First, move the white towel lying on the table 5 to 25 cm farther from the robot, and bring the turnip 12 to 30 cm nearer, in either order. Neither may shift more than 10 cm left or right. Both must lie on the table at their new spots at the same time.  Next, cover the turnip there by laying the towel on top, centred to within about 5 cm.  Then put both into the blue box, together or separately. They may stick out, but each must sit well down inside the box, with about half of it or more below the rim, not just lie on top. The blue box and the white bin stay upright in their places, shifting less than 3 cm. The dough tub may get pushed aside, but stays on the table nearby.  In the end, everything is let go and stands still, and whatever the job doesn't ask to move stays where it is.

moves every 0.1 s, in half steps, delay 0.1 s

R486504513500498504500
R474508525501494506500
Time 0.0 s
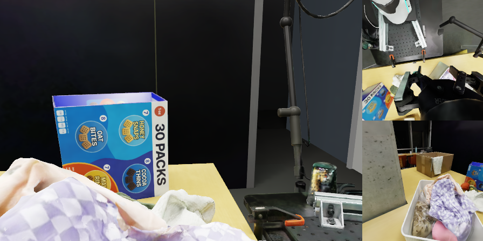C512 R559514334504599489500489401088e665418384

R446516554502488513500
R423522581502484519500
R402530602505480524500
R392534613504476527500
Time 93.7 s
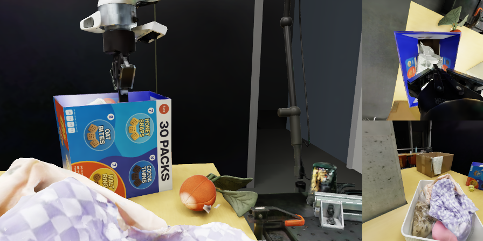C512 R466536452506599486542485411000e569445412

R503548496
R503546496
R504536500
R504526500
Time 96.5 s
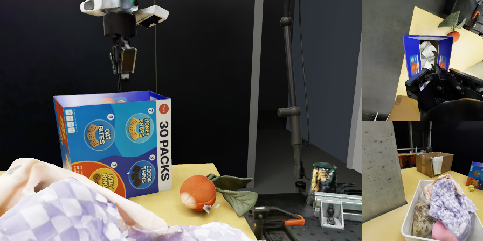C512 R467524455504599490544489411017e572439410

R623472479493488514540
R651494464492486521540
R677504454492484526540
R695522439494482529538
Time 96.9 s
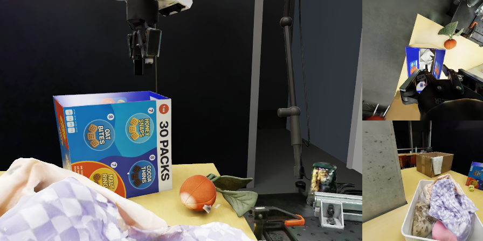C512 R479517457497599491551494414055e585426405

R708552421494480529528
R696608401484482527519
R682654390473484528509
R639680397470486530500
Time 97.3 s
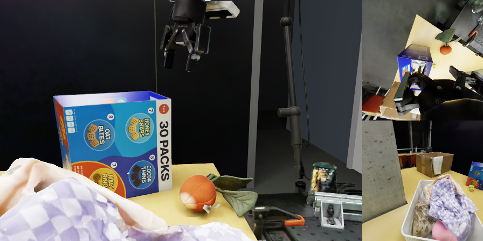C512 R502521451481597486560500420088e603414395

R592670419472490533500
R552648436476492533500
R526634448478492533500
R507606463483494526500
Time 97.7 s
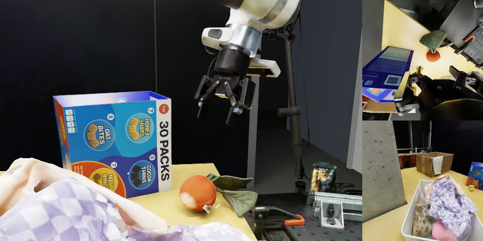C512 R520547437468590470565498424088e606413394

R493582477486494522500
R480546490492498515500
R471516496494500512500
R468498502495502509500
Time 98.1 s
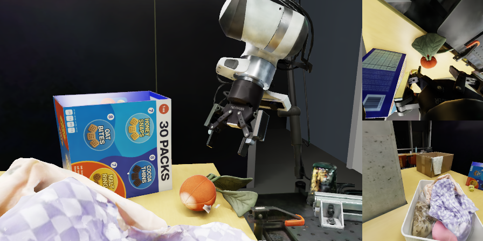C512 R524561433464586464568498426088e601416400

R464488504497502508500
R465488505497502508500
R465488505497502508500
R469490506497502508500
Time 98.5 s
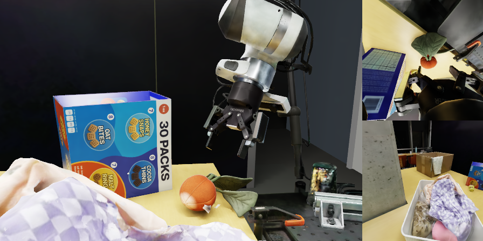C512 R523561432463585464568498427088e601416401

R480496505496502506500
R490502502
R496504500
R498504496
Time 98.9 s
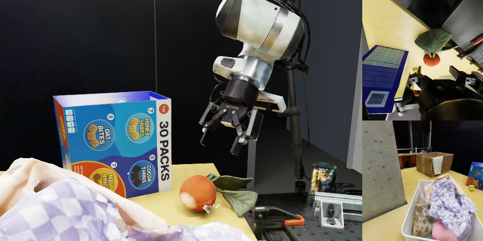C512 R520560434460584464567500426088e600416402

R499500494
R500498496
R501496497
hold
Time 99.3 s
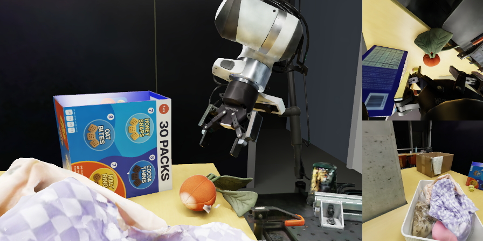C512 R520561433460584463567499426088e600417403

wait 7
R493516490
R484536481
R469564468
R462592461
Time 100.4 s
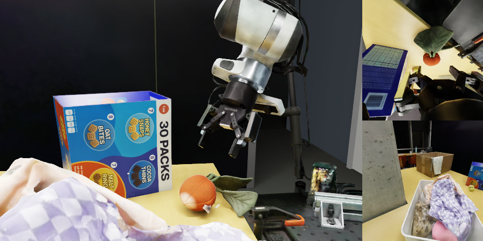C512 R518561432459583462567499426088e599418403

R459600464505500496500
R460598470505498496500
R460590477505500496500
R461582483
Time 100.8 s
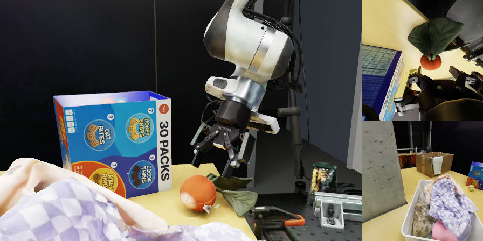C512 R514572425459583461567499426088e592422408

R465576486
R467572487
R476556491
R483542497
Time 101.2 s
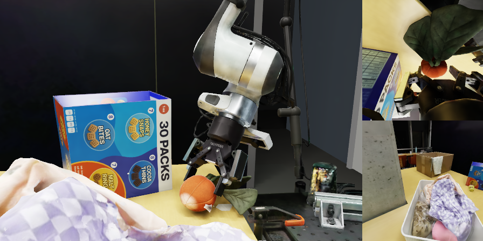C512 R510580422459583461567499426088e587428412

R489528501505500497500
R493520503505500497500
R495518503505500497460
R496518502505500497460
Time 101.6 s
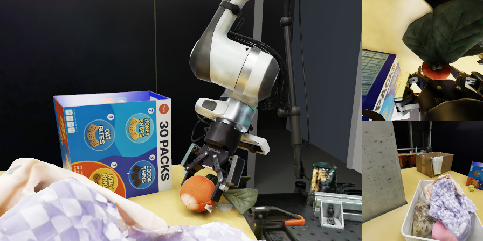C512 R509582422459583461567499426087e585430413

R497518499505500497460
R502518499504500498460
R504518498503500496460
R504518498503500496460
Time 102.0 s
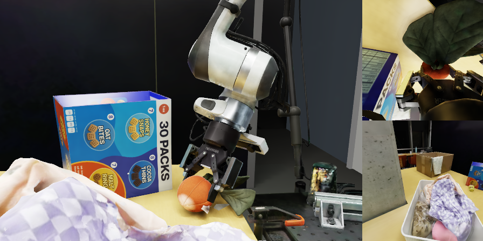C512 R508582422459583463567500426077e585430413

R504518498
R504518500
R506518499
R506518499
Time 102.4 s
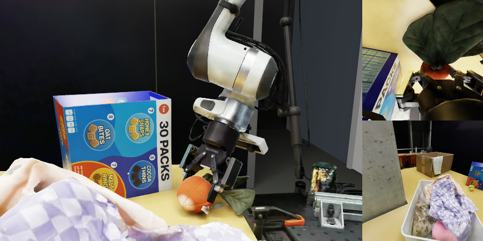C512 R507582422459583463567501426077e584430413

R506518499
R506518499
R506518499
R506518499
R506518499
R506518499
R506518499
R506518499
R506518499
R506518499
R506518499
R506518499
R506518499
R507496497502498495490
R506474495504496494490
R509426491505494491490
R514382487507490488490
R518338487509488487490
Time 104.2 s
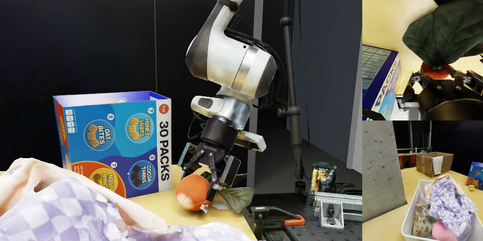C512 R506580422461585464569501427077e586428410

R525308484509488487490
R533298495513484485490
R541300507515480484490
R544314532524464480490
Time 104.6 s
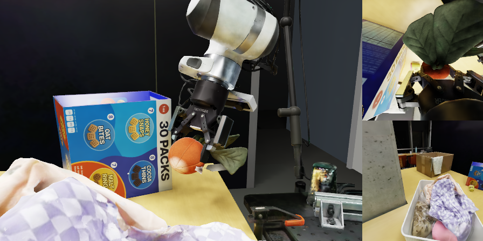C512 R503556423467588467575503434077e595418399

R543326553531448477490
R528340578536438474490
R513352598539434475490
R486376602541434474490
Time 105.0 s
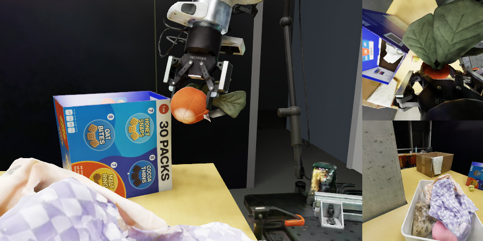C512 R504531430482595475590506458077e605412390

R464398601543432473490
R421430586542430480490
R385458574542428487490
R356492555539432493490
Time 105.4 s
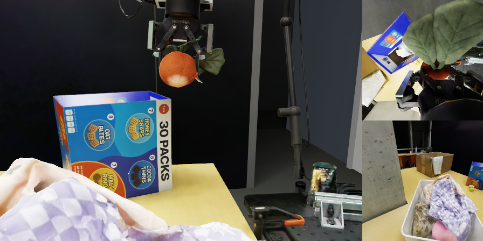C512 R496515442494600493600506493077e602414392

R342512544537436494490
R341522538534444497490
R342524539532448498490
R374518537528460498490
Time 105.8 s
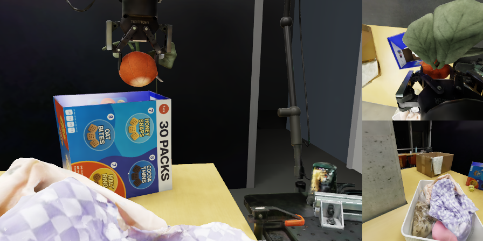C512 R473516444493599509596504528077e588421398

R403508539523472498490
R445498537517484499490
R474488539513494498490
R495482536510498498490
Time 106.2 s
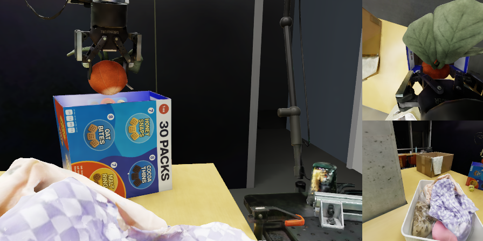C512 R458521445490598515590502543077e578429402

R505482533507502497490
R509482529507502497490
R513486527507502497490
R514490524506504495490
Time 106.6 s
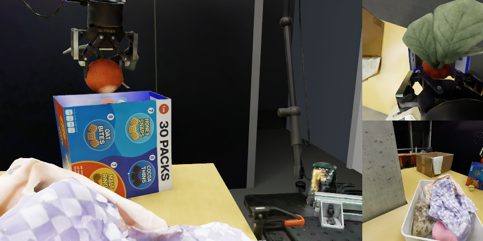C512 R456519446489598517589502545077e577431402

R515492517505504496490
R511496510
R506498504
R504500498
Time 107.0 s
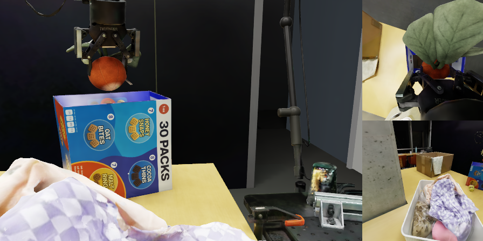C512 R458518449491598519590500544077e577431402

hold
hold
hold
hold
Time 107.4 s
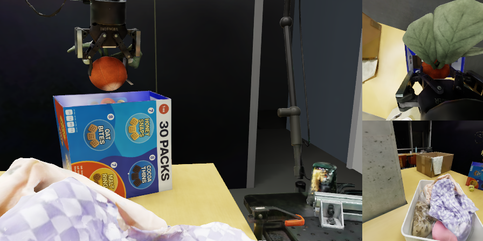C512 R458518450491598519590499543077e577431402

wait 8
R502520499
R502542499
R500574500
R496598500
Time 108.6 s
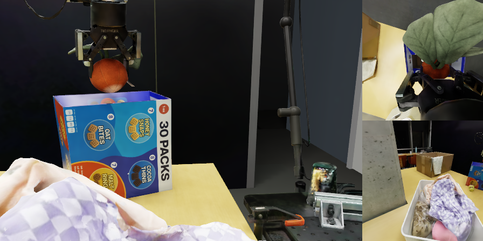C512 R459520449492598519590499543077e576431403

R490610502
R489612505
R490596507
R490578507
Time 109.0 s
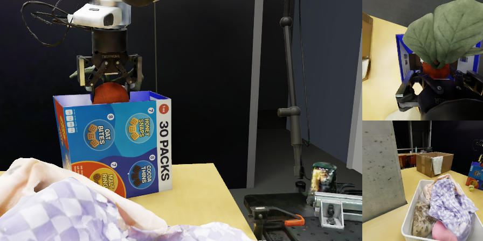C512 R459535448493598518590498543077e574434404

R490564507
R489556505
R489554505
R492554506
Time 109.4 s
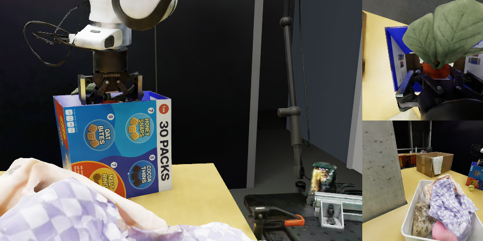C512 R459544448493598518590498543077e571437406

R492540506
R493528508
R493520508502500504514
R494518507502500504512
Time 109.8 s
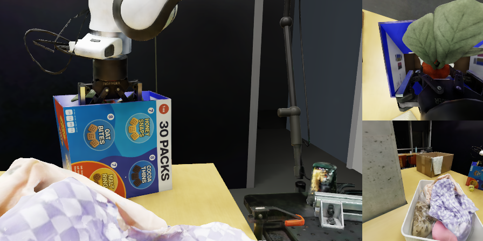C512 R459548448493598519590499543077e570439406

R494518507502500504512
R495516504501500502506
R495510503
R496500500
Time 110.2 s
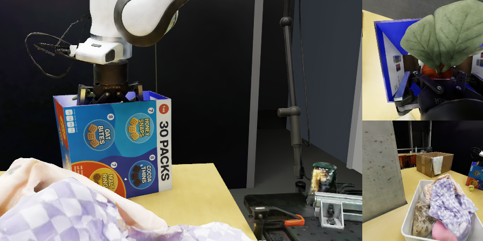C512 R458551449492598519590499543089e570440406

R496494500
R496492500
R498494501
R498494501
R498494501
R501476497
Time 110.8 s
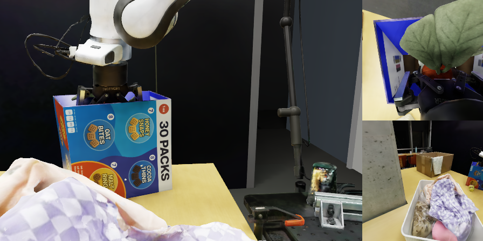C512 R458551449491598519590499543089e569440406

R506458493
R509436487
R516420482
R521408475
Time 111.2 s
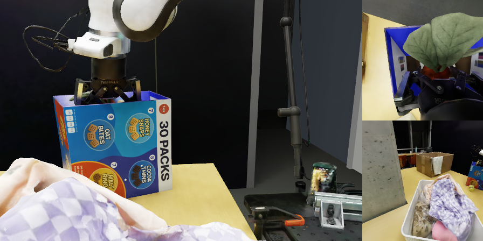C512 R457546449490597520590500543089e571438405

R523404469
R528394465494500496500
R530386460492500497500
R531380459492500497500
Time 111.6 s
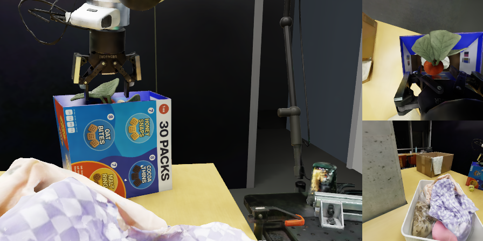C512 R457531447490597522590500543089e575432402

R531376459491498495500
R529398462493496494500
R525420468491496495500
R519456475491496495500
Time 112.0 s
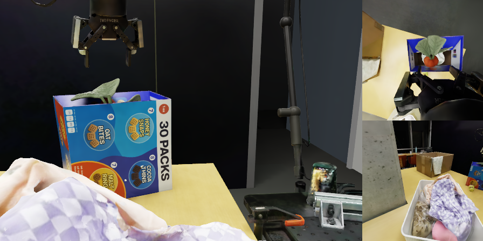C512 R459512444490597523591500541089e580426398

R515484480491494495500
R510502484491494495500
R508508485491494495500
R508508485491496495500
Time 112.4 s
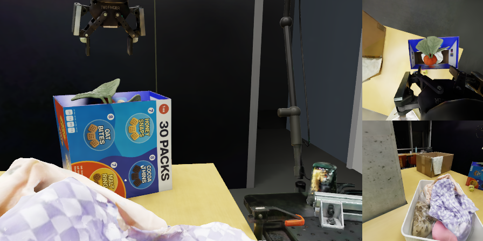C512 R460508443490597523591500541089e582425397

R508508485491496495500
R506506488492496497500
R503502492495496498500
hold
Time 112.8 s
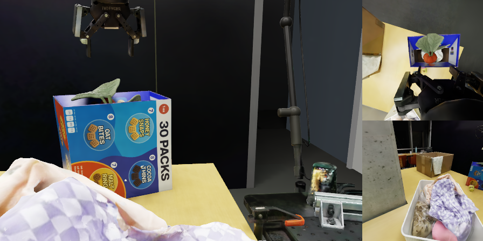C512 R461509441491598520590499543089e582425397

hold
hold
hold
hold
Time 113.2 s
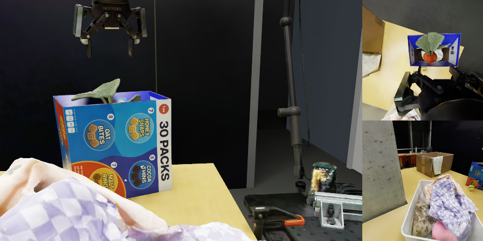C512 R462509441492598519590499544089e582425398

hold
hold
hold
hold
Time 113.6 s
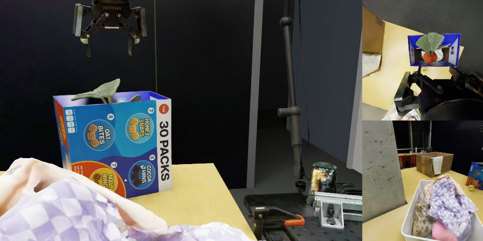C512 R462508441492598519590500544089e582425398

hold
hold
hold
hold
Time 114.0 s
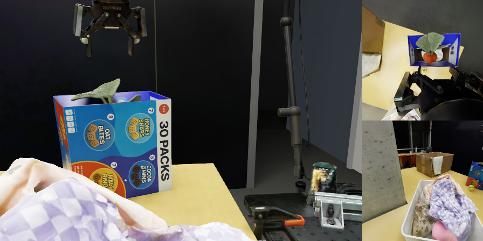C512 R462508441492598518590500544089e582425398

hold
hold
hold
hold
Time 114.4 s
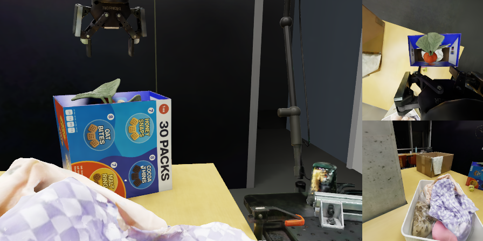C512 R462509441492598518590500544089e582425398

done
